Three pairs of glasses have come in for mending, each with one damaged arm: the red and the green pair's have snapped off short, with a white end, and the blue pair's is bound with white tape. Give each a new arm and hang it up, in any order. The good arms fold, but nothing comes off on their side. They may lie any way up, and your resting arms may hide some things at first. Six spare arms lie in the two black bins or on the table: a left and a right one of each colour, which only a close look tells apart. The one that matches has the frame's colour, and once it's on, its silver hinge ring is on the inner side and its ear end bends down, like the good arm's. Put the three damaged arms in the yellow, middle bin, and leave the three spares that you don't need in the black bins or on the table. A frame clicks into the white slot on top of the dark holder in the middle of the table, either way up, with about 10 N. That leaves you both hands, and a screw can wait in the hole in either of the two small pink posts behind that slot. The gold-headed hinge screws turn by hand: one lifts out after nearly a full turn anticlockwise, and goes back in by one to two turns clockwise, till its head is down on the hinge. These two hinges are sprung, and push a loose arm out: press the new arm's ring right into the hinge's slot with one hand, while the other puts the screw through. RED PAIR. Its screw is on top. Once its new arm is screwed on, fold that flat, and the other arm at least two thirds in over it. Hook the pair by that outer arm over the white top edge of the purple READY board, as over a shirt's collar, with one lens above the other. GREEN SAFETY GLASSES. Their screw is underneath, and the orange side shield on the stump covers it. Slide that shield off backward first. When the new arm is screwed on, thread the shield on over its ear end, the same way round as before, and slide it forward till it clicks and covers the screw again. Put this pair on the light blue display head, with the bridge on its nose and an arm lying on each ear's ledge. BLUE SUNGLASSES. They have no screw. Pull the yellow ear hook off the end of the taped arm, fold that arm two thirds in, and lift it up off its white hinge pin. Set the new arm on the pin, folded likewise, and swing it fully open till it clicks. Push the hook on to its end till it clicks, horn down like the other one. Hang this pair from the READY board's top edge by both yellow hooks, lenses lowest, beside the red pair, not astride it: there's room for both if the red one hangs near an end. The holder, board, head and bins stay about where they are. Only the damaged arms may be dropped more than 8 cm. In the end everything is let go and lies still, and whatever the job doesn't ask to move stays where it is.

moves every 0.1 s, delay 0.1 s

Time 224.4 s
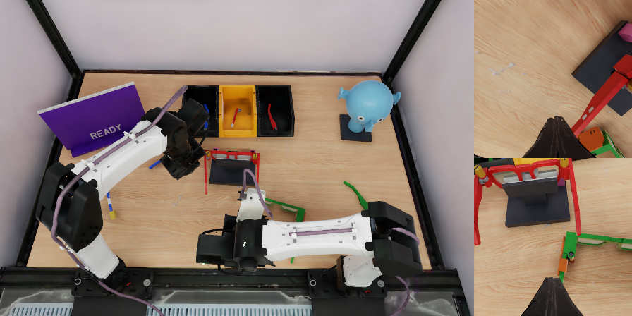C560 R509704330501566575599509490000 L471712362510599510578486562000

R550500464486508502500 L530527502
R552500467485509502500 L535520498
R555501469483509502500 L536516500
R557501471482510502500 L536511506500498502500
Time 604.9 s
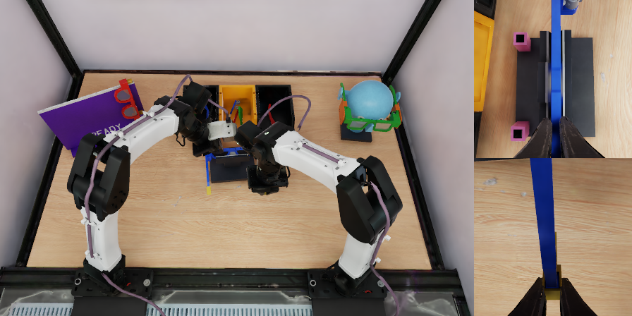C560 R522722349500600493600501507011 L492717382551586505510500400007

R500499503 L477541481488499515500
R499499505 L477541481488499515500
R498498505 L477541481488499515500
R498498505 L477541481488499515500
R498499504 L477541481488499515500
R498499504 L477541481488499514500
R498499504 L477541481488499514500
R498499504 L477541481488499514500
R498499504 L477542481488499515500
R498499504 L477542481488499515500
R499499503 L477542481488499515500
R499498503 L477541481488499515500
R499499503 L477542481488499515500
R499499503 L477542481488499515500
R499499503 L477541481488499515500
R499500500 L477542481488499515500
R499502497501500500490 L477541481488499515500
R499504495502499500491 L477541481488499515500
R500506493503499501491 L477542481488499515500
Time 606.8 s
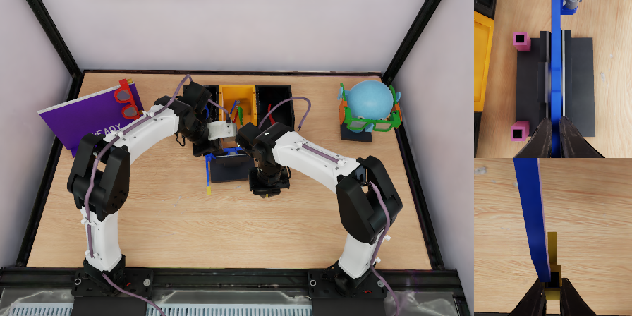C560 R523722348501600491600500507011 L492717382551586505510500400007

R500505493503499501491 L477541481488499515500
R499505492504499501490 L477541481488499515500
R498505492505498501491 L477541481488499515500
R498507491504498501490 L477541481488499514500
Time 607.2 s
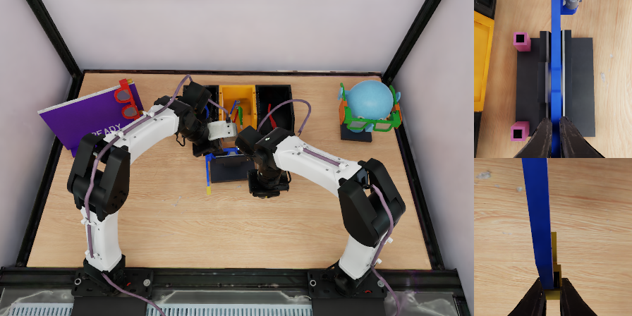C560 R522724348500600496600501508011 L492717382551586505510500400007

R500504493 L477541481488499514500
R500500498 L477541481488499515500
R502499498 L477542481488499515500
R502499496 L477542481488499515500
